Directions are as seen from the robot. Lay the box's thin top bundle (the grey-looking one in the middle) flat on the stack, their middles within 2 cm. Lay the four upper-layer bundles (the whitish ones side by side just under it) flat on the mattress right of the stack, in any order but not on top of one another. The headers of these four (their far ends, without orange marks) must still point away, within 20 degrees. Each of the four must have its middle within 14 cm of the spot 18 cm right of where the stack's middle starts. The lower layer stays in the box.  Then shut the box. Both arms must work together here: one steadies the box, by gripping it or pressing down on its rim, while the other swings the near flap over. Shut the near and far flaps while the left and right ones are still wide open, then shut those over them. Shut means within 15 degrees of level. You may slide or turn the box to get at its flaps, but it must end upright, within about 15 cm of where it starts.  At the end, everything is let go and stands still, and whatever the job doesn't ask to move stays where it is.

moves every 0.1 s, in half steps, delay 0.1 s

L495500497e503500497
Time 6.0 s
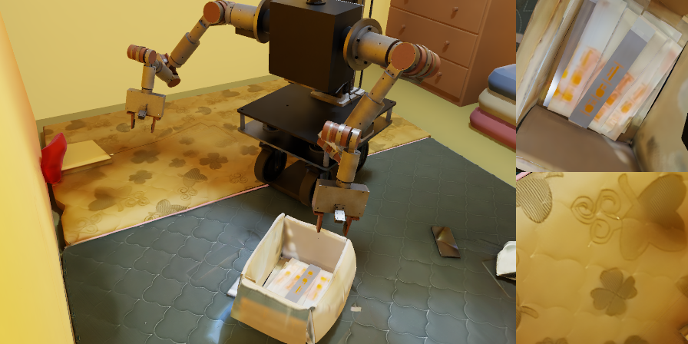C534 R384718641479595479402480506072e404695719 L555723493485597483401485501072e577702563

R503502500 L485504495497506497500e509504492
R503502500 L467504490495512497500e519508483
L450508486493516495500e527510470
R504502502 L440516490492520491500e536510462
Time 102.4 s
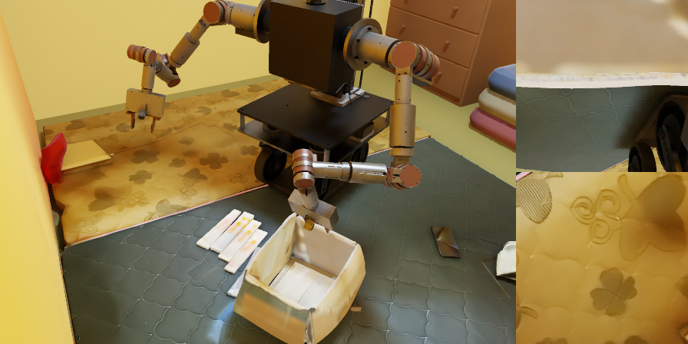C534 R384718641479595479402480506073e404695719 L551752523526588539419497559072e607685510

L518614508496506496500e494532535
L510544505e496512514
L501506504
hold
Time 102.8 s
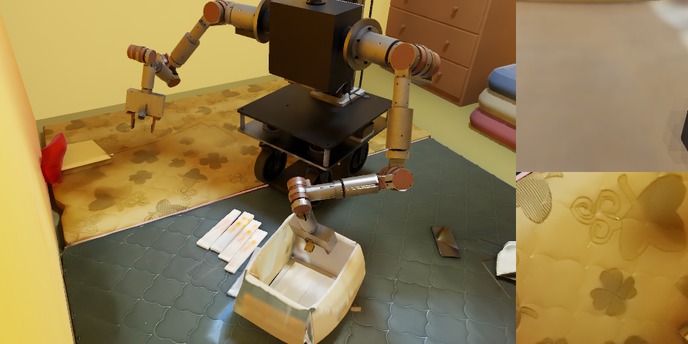C534 R384718641479595479402480506073e404695719 L554768525529588537421500561072e607691516

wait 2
L508500509
L515500519
L515500516503502500500
L518500514
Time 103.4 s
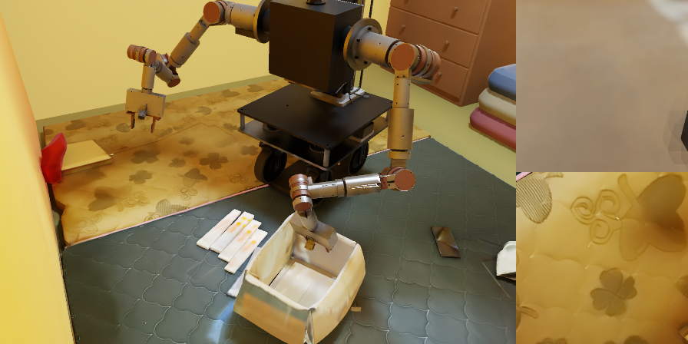C534 R384718641479595479402480506073e404695719 L555767527529588537421500561072e609692516

L522500515
L523502517
L525502518
L525500518500502500500
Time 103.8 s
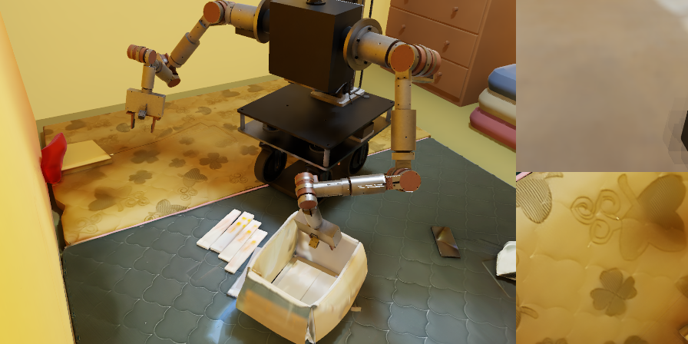C534 R384718641479595479402480506073e404695719 L559767529528588537421499562072e613693517

L526500517
L523502517
L516502512
L516500512500502500500
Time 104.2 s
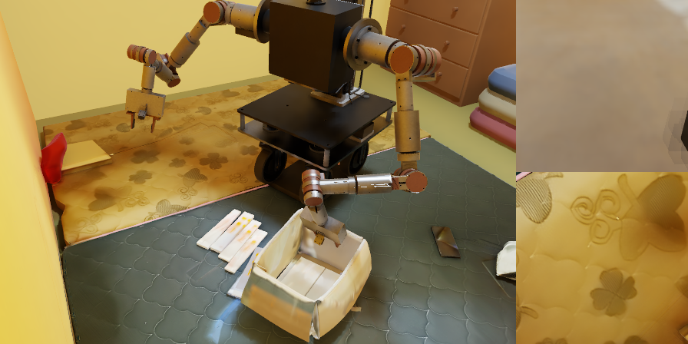C534 R384718641479595479402480506073e404695719 L563767533528588537422499562072e618694517

L519500515
L522500518
L523500520
L522502521499502499500
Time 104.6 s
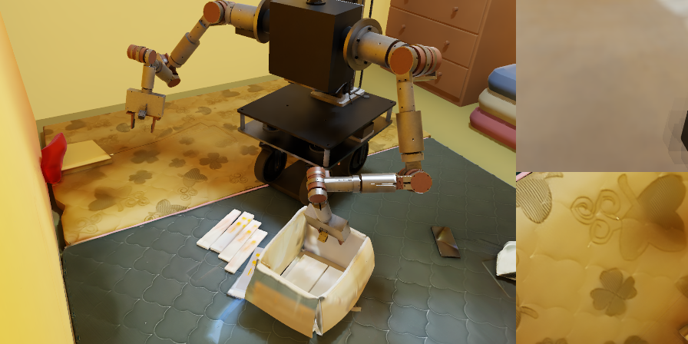C534 R384718641479595479402480506073e404695719 L567767536528589537422499563072e622695518

L522502521
L522500521
L523500520500502500500
L523500520
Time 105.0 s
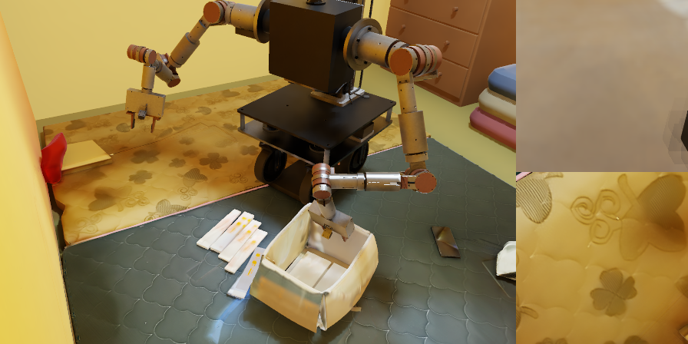C534 R384718641479595479402480506073e404695719 L572767541529589536423500564072e627696520

L522500521
L522502521501502499500
L523502520
L523500520
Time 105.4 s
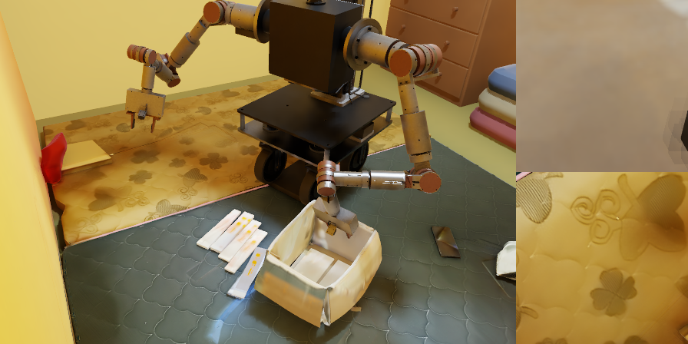C534 R384718641479595479402480506073e404695719 L576767544530588536424500565072e631697521

L520500519
L520500519500502500500
L522500521
L522500521
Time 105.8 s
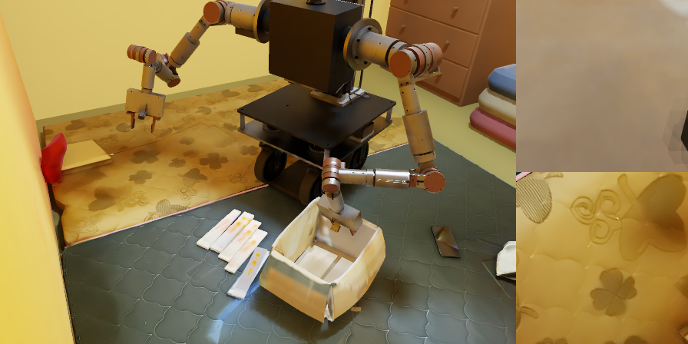C534 R384718641479595479402480506073e404695719 L580767548530589535424500566072e635697522

L522500521500502500500
L523500520
L523500520
L522500521
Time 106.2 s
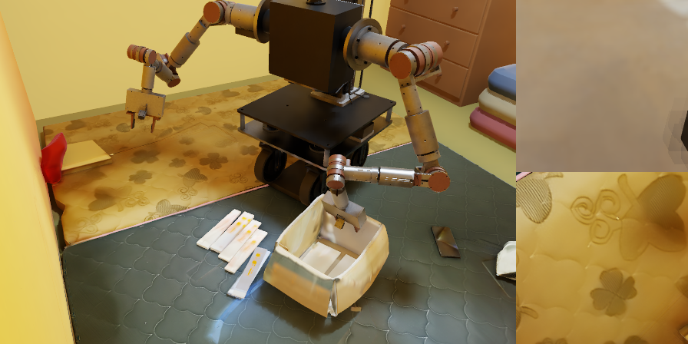C534 R384718641479595479402480506073e404695719 L585767553530589535425500566072e639697523

L506466497
L492432473
L482420462
L482418462
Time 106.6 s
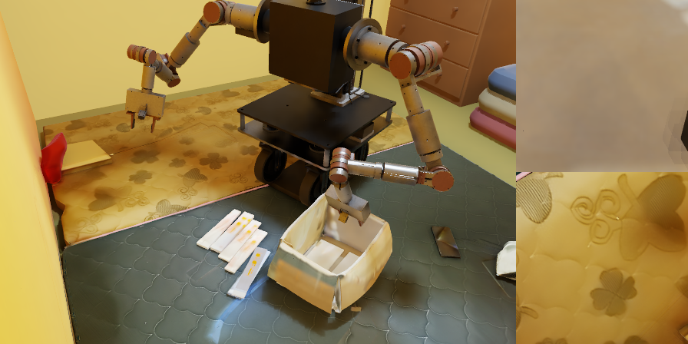C534 R384718641479595479402480506073e404695719 L586758552532588536426500567072e640695521

L506436459506488500500
L531454459510474499500
L545460460510468496500
L545460460511466498500
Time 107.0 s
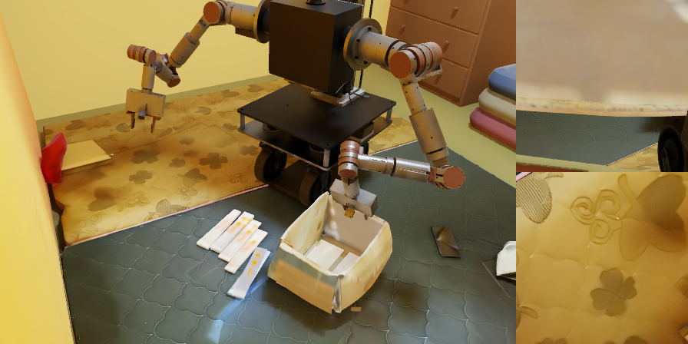C534 R384718641479595479402480506073e404695719 L588745543527586543418497557072e645688515

L545462460511466498500e573446485
L545462460510468496500e569446490
L546460459510468496500
L543460458511466498500
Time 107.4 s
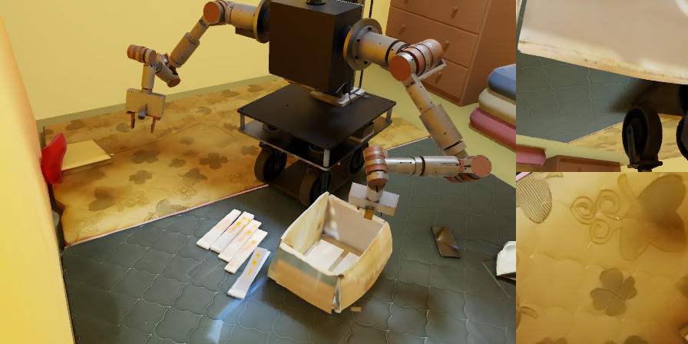C534 R384718641479595479402480506073e404695719 L597736535516581556407494535072e660678513

L545462460513466496500
L545462460512468495500
L545462460510468496500
L543462461511466498500
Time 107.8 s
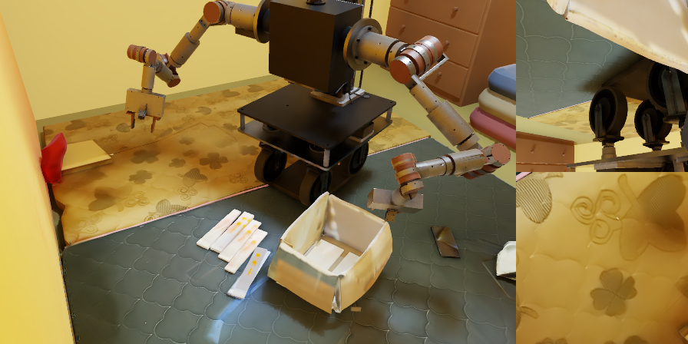C534 R384718641479595479402480506073e404695719 L606728527502575566401494511072e671670516

L543460461511466498500
L542460460511468498500
L542462460511468498500
L542462460511466498500
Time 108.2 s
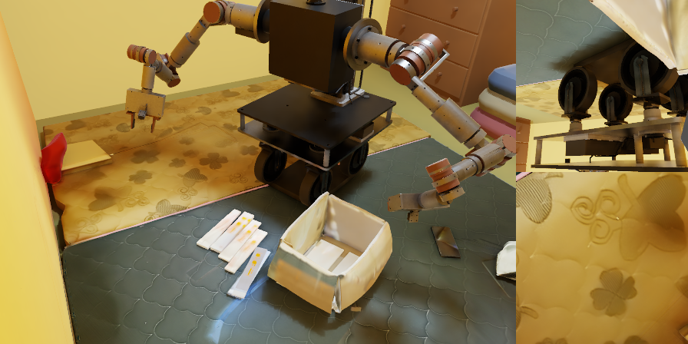C534 R384718641479595479402480506073e404695719 L616718518485568572402496483072e679667521

L525478477507480499500
L506494495
hold
hold
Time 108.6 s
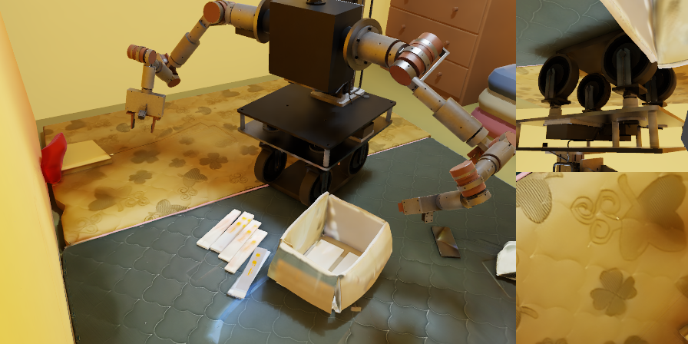C534 R384718641479595479402480506073e404695719 L619715515479566572403497474072e682667524

L498516504504492502500e502508509
L494556514515472505500e509530534
L494606529528448510500e516554569
L505650547535428506500e521568602
L528682567538418498500e520570624
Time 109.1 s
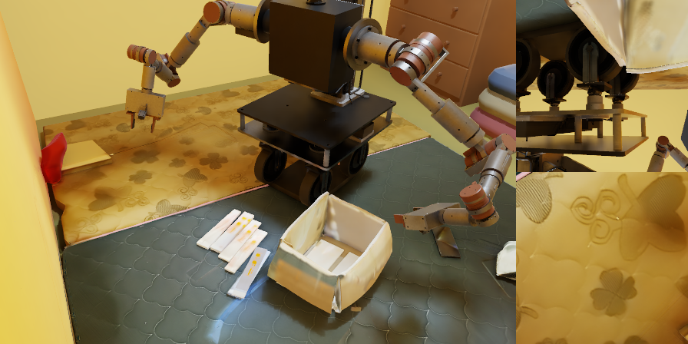C534 R384718641479595479402480506073e404695719 L618731518455555571415498448072e684674533

L553694589536416489500e515562634
L569682607532424482500e511546629
L569646607526442482500e506530605
L548588578516466485500e502516565
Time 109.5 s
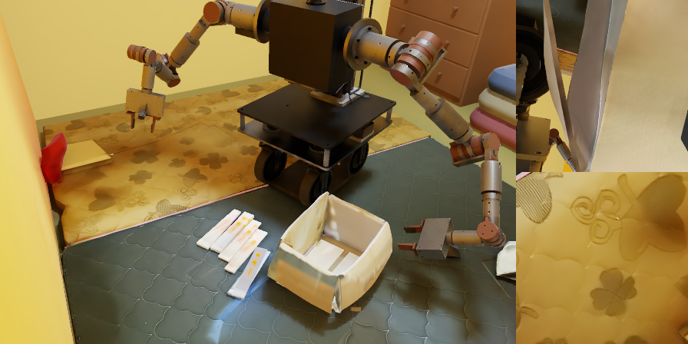C534 R384718641479595479402480506073e404695719 L629770536424546547458520412072e687685558

L518532535507488493500e501506528
L503506506
hold
hold
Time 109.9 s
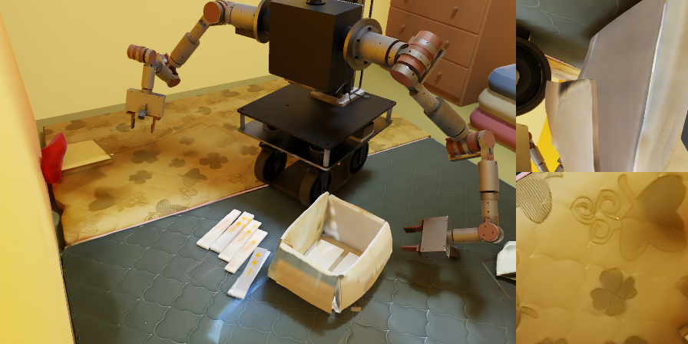C534 R384718641479595479402480506073e404695718 L633778544422547542468527409072e687687565

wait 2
R502502496e501502499
R508510482497500497500e504504496
R516516464493498495500e509506489
R524524446490498492500e515510484
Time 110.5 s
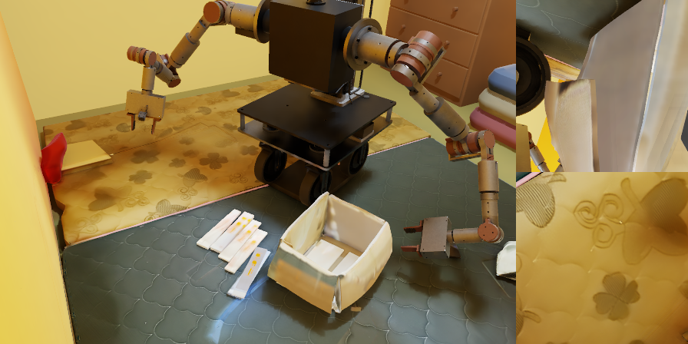C534 R385720639481595477402481505073e405695717 L633778543422547542468527409072e687687565

R535532431489498491500e520512477
R546538416485496489500e523514471
R558542403484496488500e527514467
R571548393484496488500e529514460
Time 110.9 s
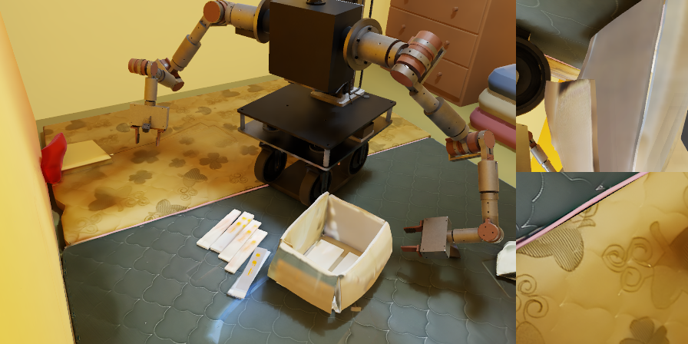C534 R393727622488594467401489505073e409698712 L633778543422547542468527409072e687687565

R586548383482496486500e532512455
R600548381481494485500e535512452
R613546377479492486500e538510450
R627546378479492486500e541508447
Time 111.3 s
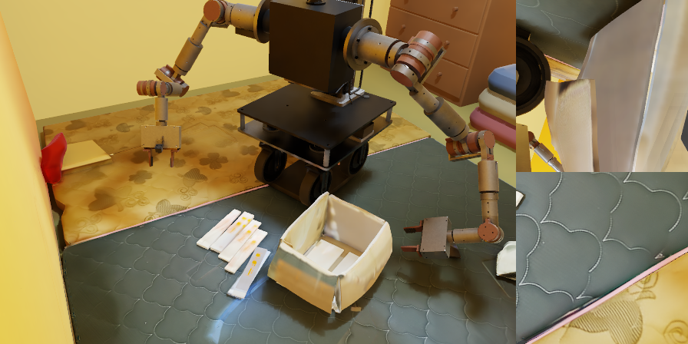C534 R412737597498589454400499503073e416700703 L633778543422547542468527409072e687687565

R641542381479490486500e541504444
R652536388479490489500e541500441
R659530395478488490500e541498441
R668524406478486490500e544494441
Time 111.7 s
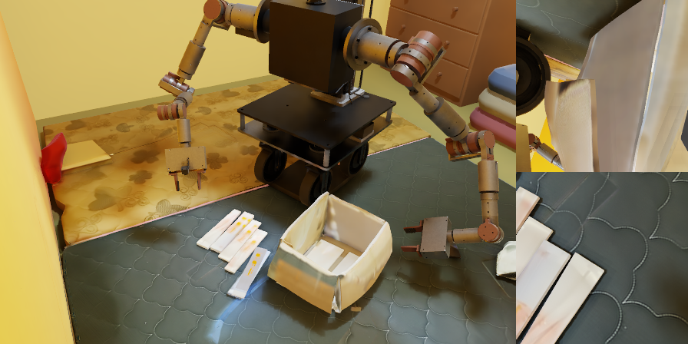C534 R446746569511578438401509494073e426701691 L633778543422547542468527409072e687687565

R671518419478486493500e544492441
R671512430476484494500e543488443
R666506442476480494500e541486447
R660500456476480497500e540484448
